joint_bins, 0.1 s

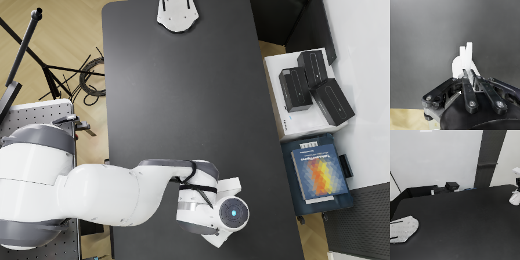R joints -17 48 0 -96 -1 144 74, 640 -191 146, -1 1 -100, 100 1 -1, 11. Camera 550 -195 1247, 5 28 -96, 99 -17 0

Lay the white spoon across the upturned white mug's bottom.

128 128 128 128 128 128 128 0
